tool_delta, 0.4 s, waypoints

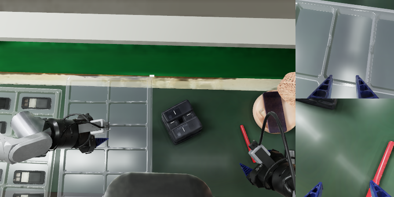R 323 994 36, -37 85 39, 73 0 69, 57. L -143 1029 119, 63 77 9, 14 0 -99, 30. Camera 1125, 0 97 23, 100 0 0

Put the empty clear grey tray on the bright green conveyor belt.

R500500500500500500499 L450508479500499499499
